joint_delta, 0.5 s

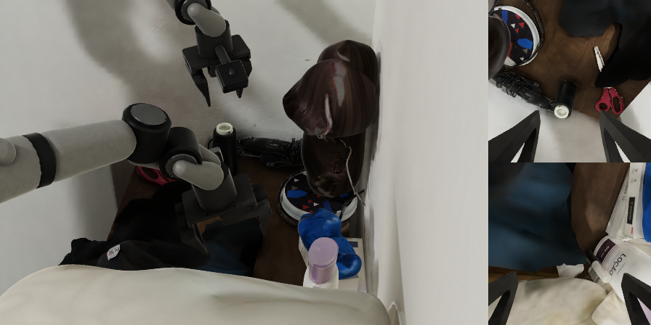R joints -54 49 -65 -111 -16 32 -59, 473 -112 176, 22 13 -97, 93 29 25, 89. L joints -113 25 -114 -87 78 46 -27, 420 145 271, 10 8 -99, -89 -43 -13, 52. Camera 597 -948 934, -10 80 -59, 99 13 0

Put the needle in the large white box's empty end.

R538355520653413479539500 L593459485555356447416493
